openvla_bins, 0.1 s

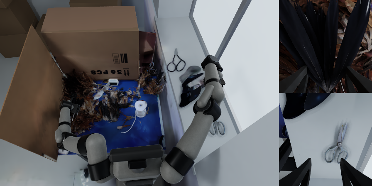R 422 -15 1028, 2 61 79, 99 -12 6, 44. L -499 123 1334, 7 20 98, 98 19 -11, 53. Camera 1282, -1 -53 -85

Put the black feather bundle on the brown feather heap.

128 128 128 128 128 128 126 129 128 128 128 128 128 243
